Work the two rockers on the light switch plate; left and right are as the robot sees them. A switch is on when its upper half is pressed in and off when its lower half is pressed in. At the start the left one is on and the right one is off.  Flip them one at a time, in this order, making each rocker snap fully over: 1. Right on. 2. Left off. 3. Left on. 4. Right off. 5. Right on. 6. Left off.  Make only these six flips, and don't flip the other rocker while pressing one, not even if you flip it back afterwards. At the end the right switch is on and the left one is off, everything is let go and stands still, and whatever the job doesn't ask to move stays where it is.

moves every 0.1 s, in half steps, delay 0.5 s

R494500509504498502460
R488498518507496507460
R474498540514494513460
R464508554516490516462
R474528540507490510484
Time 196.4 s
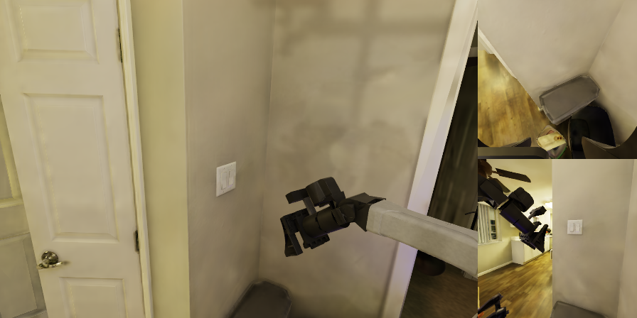C514 R546602396456567560581501559073

R473552538498490504500
R464556547499488506500
R456546560504488509500
R458546558503488508500
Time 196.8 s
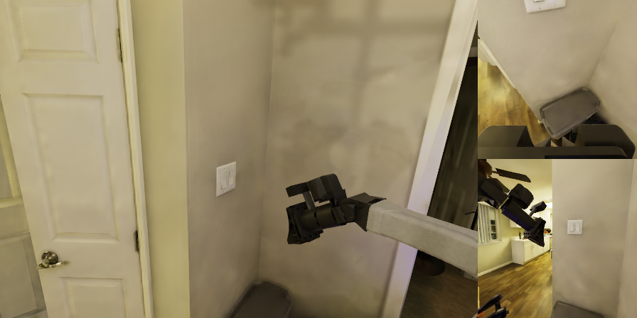C514 R540594404448551569580500560000

R458546558503486508500
R457540561504486509500
R471538539499490506500
R470526541499490506500
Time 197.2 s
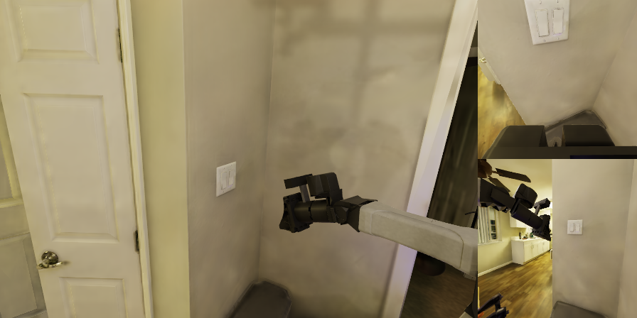C514 R534591414441538572577501563000

R463504552507490510500
R455492568512488514500
R468506549504490509500
R468508549504490509500
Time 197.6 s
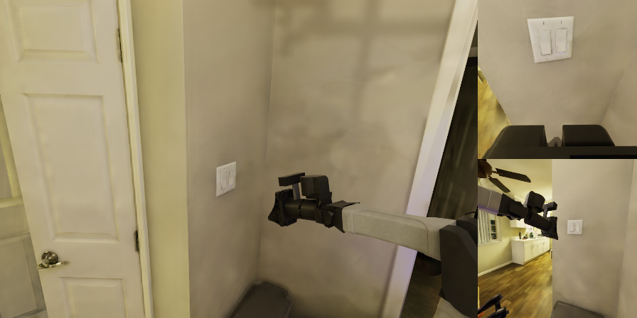C514 R528593423435528571574502567000

R463500555507490514500
R456492567511490516500
R456496567510488518500
R457498564510488518500
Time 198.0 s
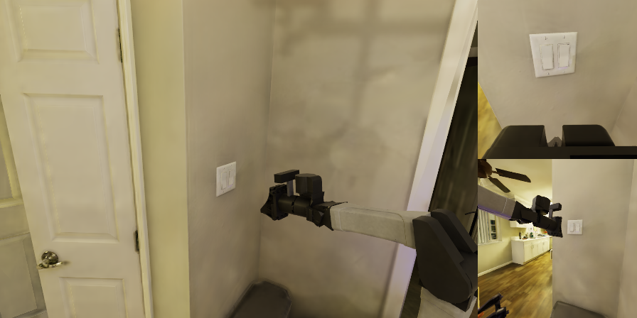C514 R522588432431517570571500570000

R466506553505488514500
R467506550504488512500
R464500554506488515500
R468502552506488513500
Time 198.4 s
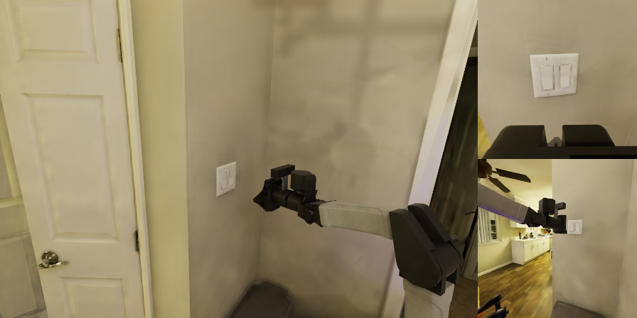C514 R515582442427501568568498573000

R473512545502490510500
R481522535497492507500
R485528527495494503500
R492532520493496500500
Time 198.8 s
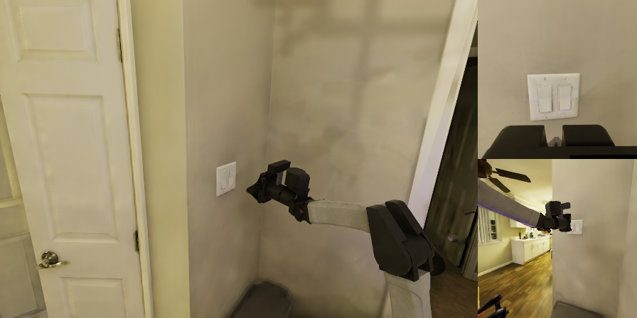C514 R509575450424486564565497576000

R495534518493496500500
R496538515492496498500
R497542517492498498500
R497542517492498498500
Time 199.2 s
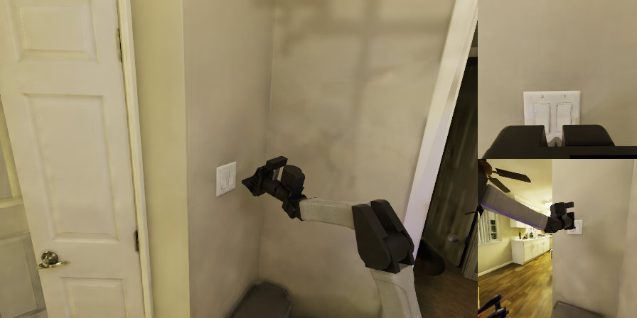C514 R506572455423478560562496578000

R497544517492498498500
R497540514491498497500
R500524507494500499500
R501506502
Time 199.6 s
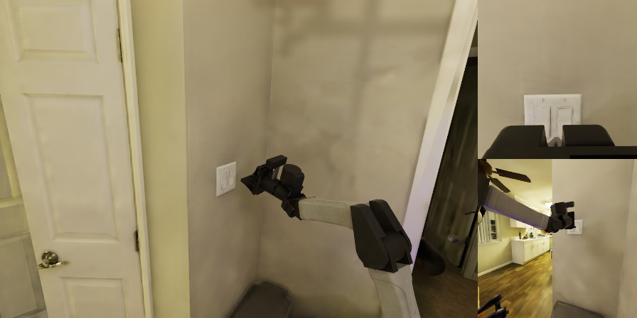C514 R505571455423477559562496579000

hold
hold
R496490505
R495480513
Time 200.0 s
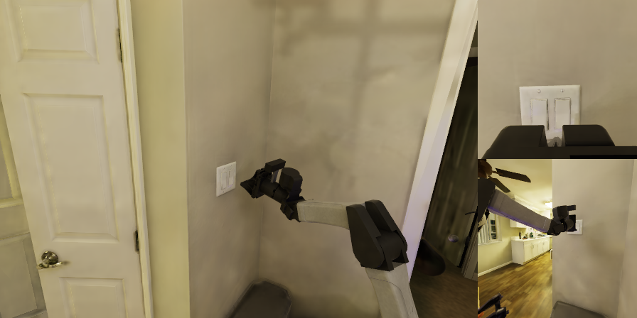C514 R505576457422480560561499579000

R485468525
R481464533
R478472532
R477480530
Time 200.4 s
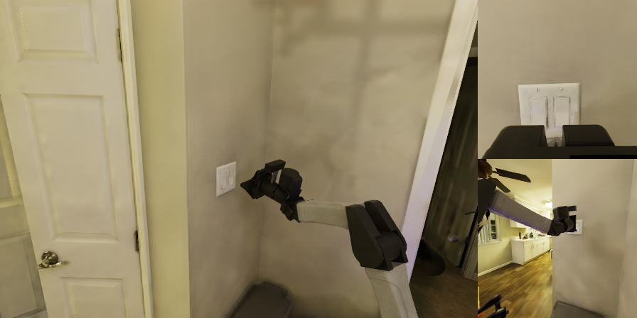C514 R505576457422480560561499579000

R475490524
R473498521
R471502515
R474504511
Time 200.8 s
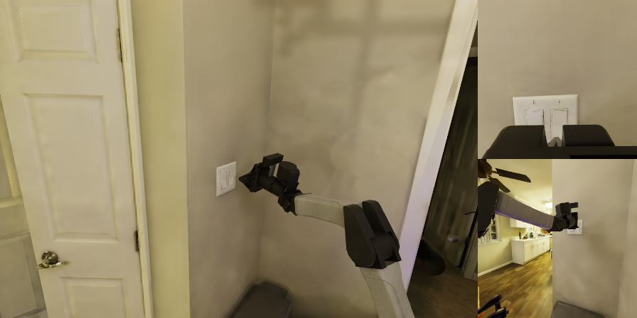C514 R502570462422480560561499579000

R476506507
R475504505
R475504503
R475506503
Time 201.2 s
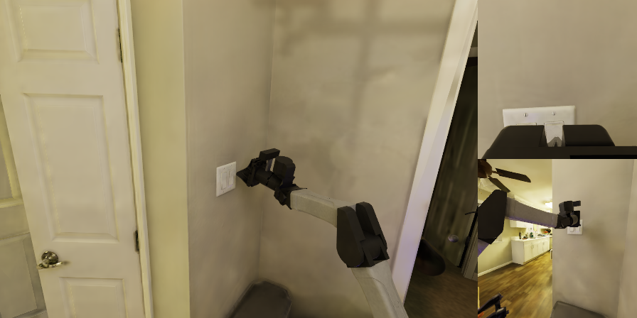C514 R500568466422479560561499579000

R475508503
R476508504
R476508504
R476508504
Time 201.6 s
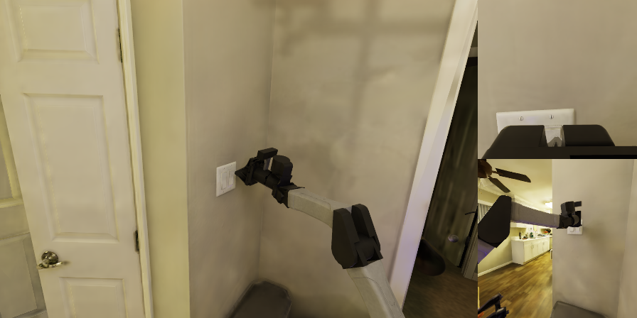C514 R499568468422479559561499579000

R478510503
R478510503
R494508492
R514506481
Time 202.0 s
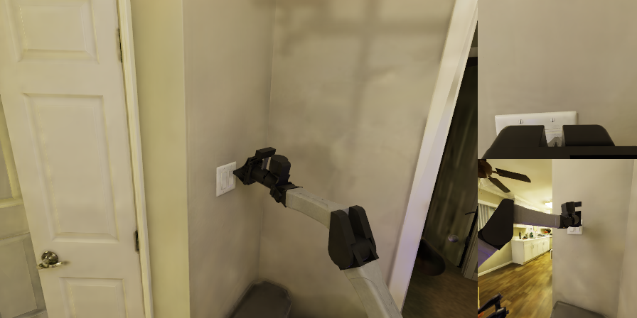C514 R497568469422479559560499580000

R514526456
R511532432
R509504433
R490486434
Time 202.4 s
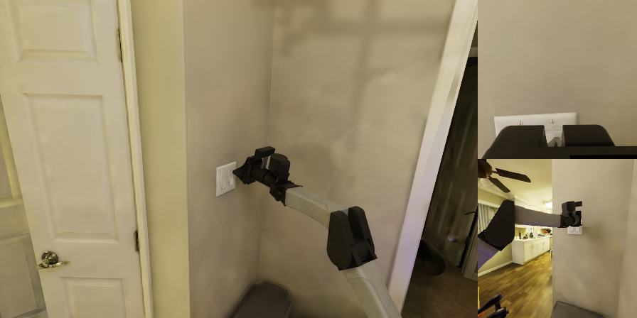C514 R497567469421480559560499580000

R479482439507502503500
R477492446506502501500
R474496462
R478490479504506499500
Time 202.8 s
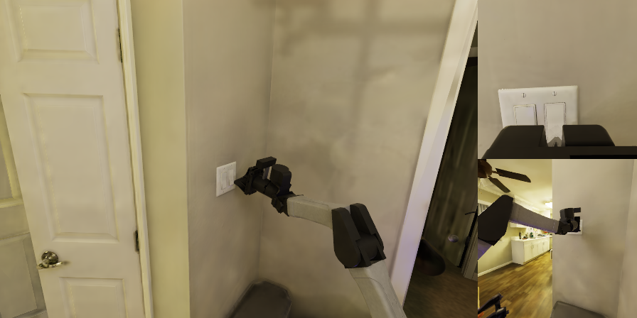C514 R499579464421483560560501580000

R484482487504506499500
R485482496504506499500
R484480499504504499500
R486480500506504501500
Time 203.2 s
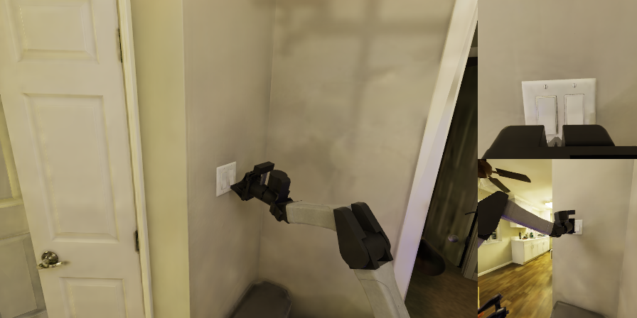C514 R494581457421482558559501581000

R482492503
R479506505
R476510507
R476508507
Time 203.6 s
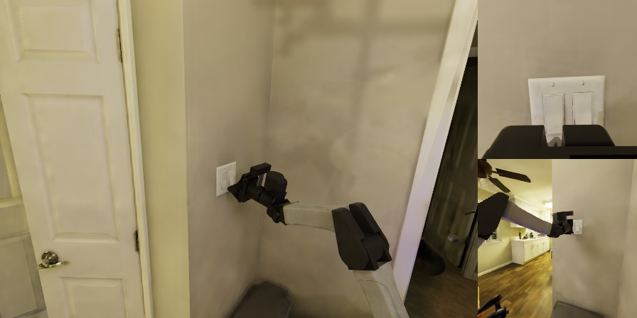C514 R493579457421481559560500580000

R480504502
R483502500
R484502499
R486502500
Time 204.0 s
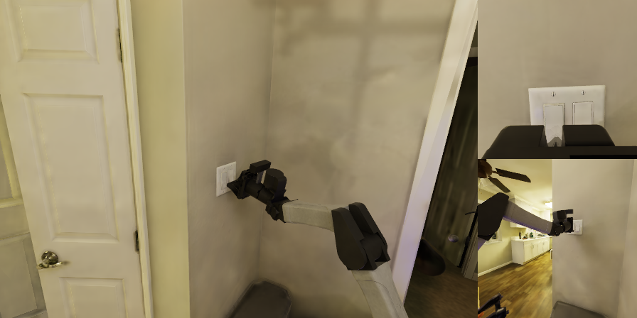C514 R491577458422479559560500580000

R487502499
R486502497
R489502498
R492502498
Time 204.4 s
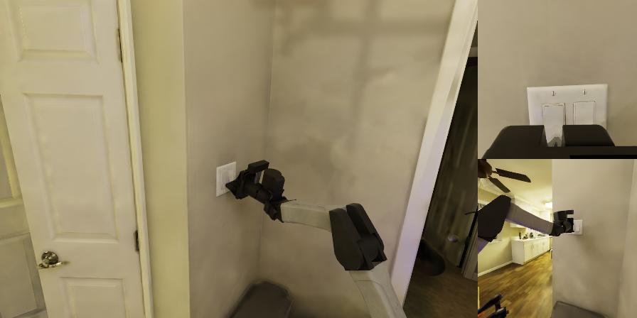C514 R491578458421480559560500580000

R492502498
R492502498
R492502498
R492502498
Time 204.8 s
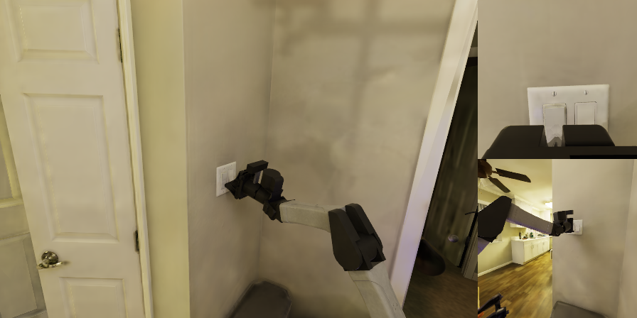C514 R490578459422480559560500580000

R492502498
R491502497
R491502497
R492502498
R492502498
R503500491
R515498483
R528482473
R542466466
R537428469
R528398473508500502500
R514404488509500503500
R502414499511500505500
R497432502511500505500
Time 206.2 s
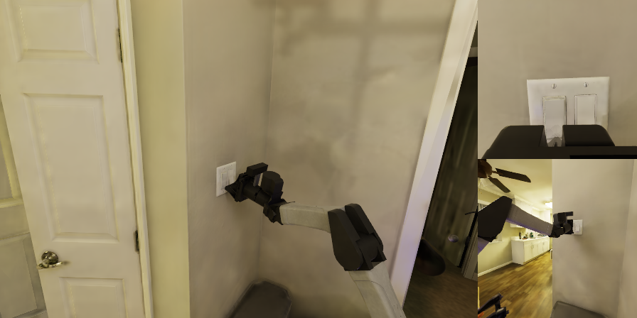C514 R491582458422483560560501580000

R492468506507500503500
R489506512
R487528516495502496500
R487526514
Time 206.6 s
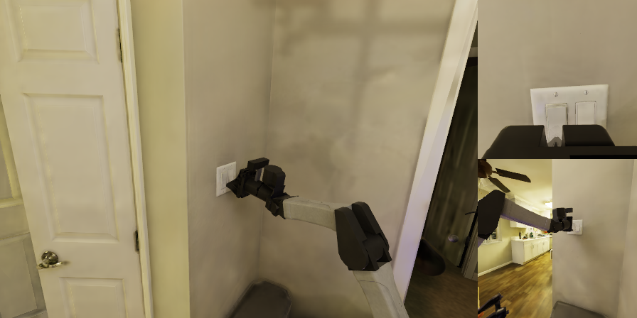C514 R492572456422483560561500580000

R488508508
R488496504
R487498506
R485500506
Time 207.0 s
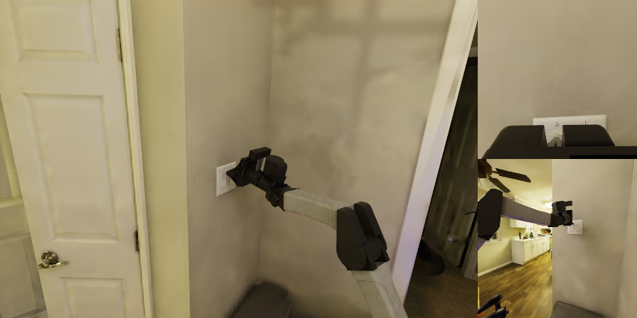C514 R491567458422479559561499579000

R481500508
R501498497
R517496486505502504500
R539516493505502504500
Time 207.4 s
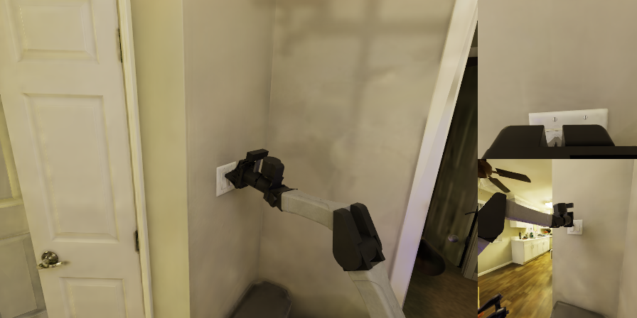C514 R490568459422482560561500579000

R560534502
R559524501
R561510514
R551494513
